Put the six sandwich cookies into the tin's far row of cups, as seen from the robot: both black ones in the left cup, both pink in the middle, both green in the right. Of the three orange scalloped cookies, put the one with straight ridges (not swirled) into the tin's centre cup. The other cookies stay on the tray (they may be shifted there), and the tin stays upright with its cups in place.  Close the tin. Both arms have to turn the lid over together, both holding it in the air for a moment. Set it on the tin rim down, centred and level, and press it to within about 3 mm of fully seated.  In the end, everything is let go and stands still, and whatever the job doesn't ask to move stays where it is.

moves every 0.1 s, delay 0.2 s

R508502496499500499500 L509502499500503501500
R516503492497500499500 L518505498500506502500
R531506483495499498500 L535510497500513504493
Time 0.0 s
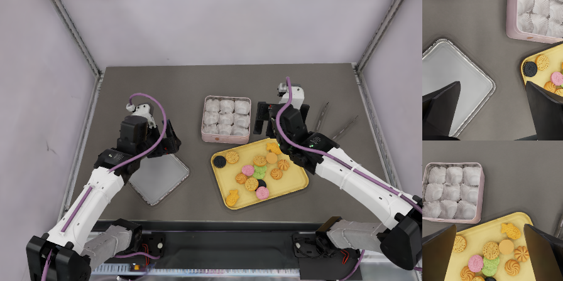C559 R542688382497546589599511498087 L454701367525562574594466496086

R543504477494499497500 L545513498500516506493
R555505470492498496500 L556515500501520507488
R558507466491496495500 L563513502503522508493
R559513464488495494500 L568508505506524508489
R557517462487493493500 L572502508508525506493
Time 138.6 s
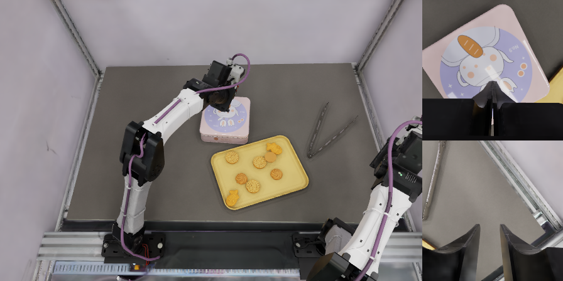C559 R622696346546566560579501439026 L504712412539575553582497443000

L499526508503499501500
L500524507
L500517507
L500511507
L500506506
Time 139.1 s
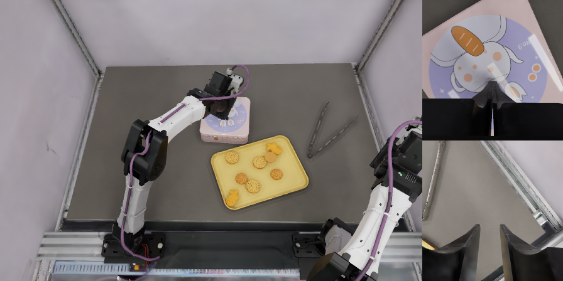C559 R622696346546566560579501439026 L503722412537576553583499445000

L499507504
L498508503
L497508503
L498507502
L497506501
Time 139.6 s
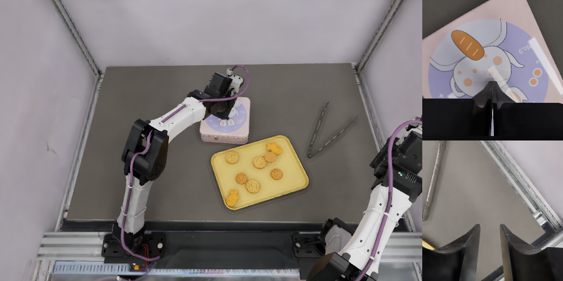C559 R622696346546566560579501439026 L504723413537575555583499445000

L497506500
L497506499
L497506499
L497506499
L497506498
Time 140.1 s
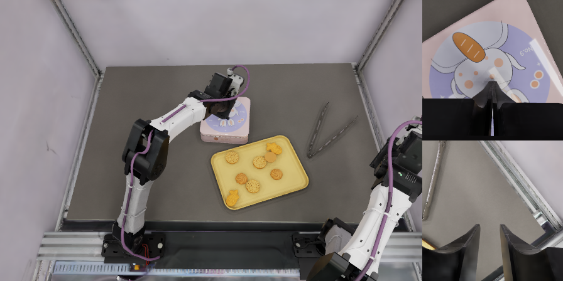C559 R622696346546566560579501439026 L504723414537574556583500445000

L497506498
L497506498
L497505498
L498505498
L497503498
L498501498
L498499498
L498498498
L498495498
L497493498
L495485494498500502514
L492477490498500501509
L488462483499500501523
L486447476499500499513
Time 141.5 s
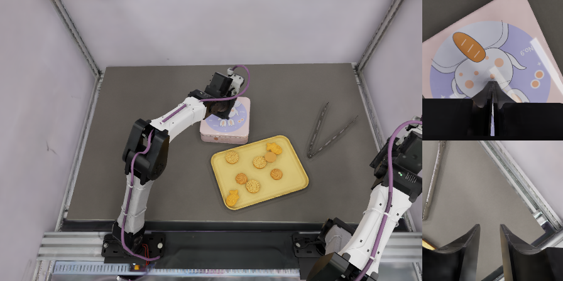C559 R622696346546566560579501439026 L503723414536575556583501445006

L482430469500500499529
L482414469503500496518
L485407473506500494526
L487410475507500494514
L491424481506501494515
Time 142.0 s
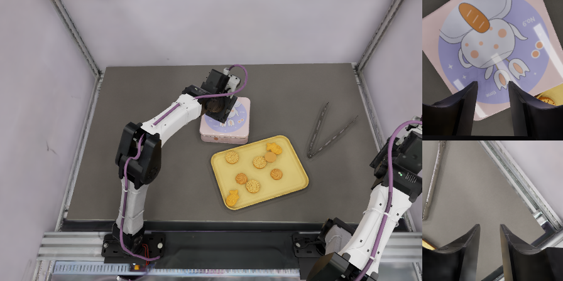C559 R622696346546566560579501439026 L497715405531581550584502445043

L494435486506501494506
L498447491506501494500
L500454494507500494500
L502455497508500493500
L504454499509500492500
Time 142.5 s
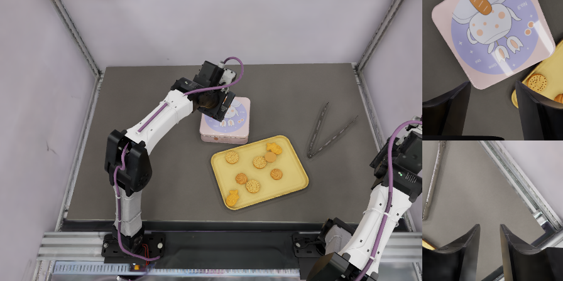C559 R622696346546566560579501439026 L493703399530582549583502445059

L504453500510500492500
L505453501510500491500
L505455501509500492500
L505463501508500493500
L504480500504501495500
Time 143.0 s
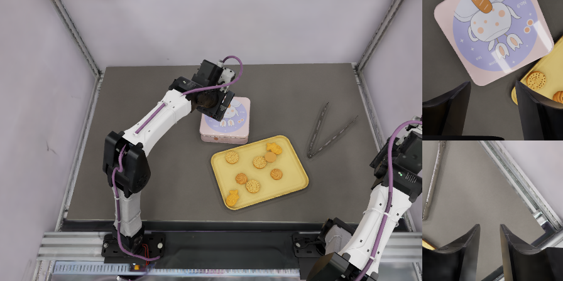C559 R622696346546566560579501439026 L493699399531580551584502445059

L503498498
L503508500
L503510500
L503510500
L502510501
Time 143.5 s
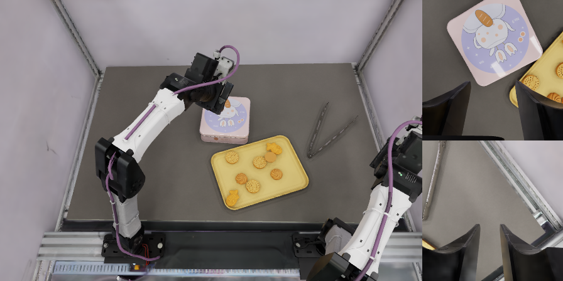C559 R622696346546566560579501439026 L493689399536574556583502445059

L502510501
L501510501
L501509501
L500507500
L500503500
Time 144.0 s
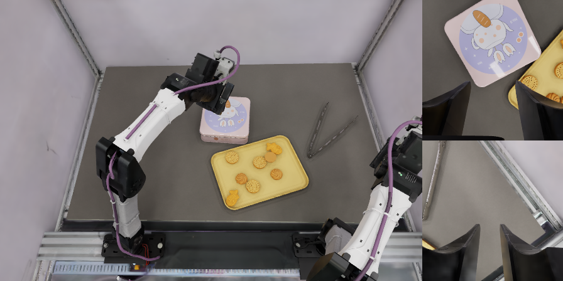C559 R622696346546566560579501439026 L494690399536575555583501445059

hold
hold
hold
hold
hold
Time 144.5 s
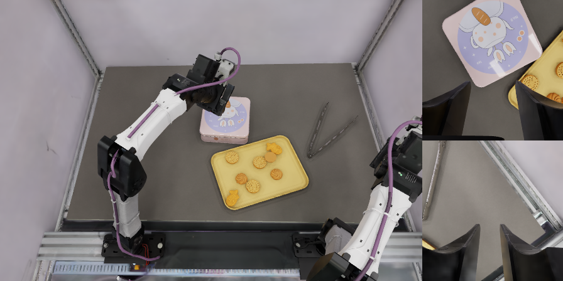C559 R622696346546566560579501439026 L494692399536576555583500445059

hold
hold
hold
hold
hold
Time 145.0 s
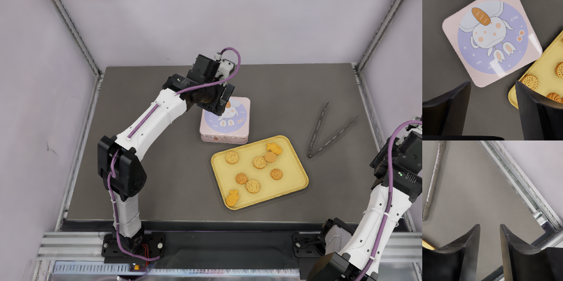C559 R622696346546566560579501439026 L494692399536576555583500445059

hold
hold
hold
hold
hold
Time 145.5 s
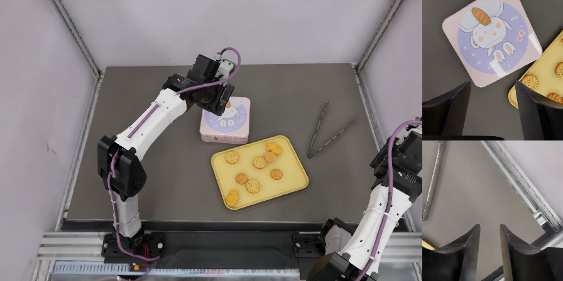C559 R622696346546566560579501439026 L494692399536576555583500445059

done
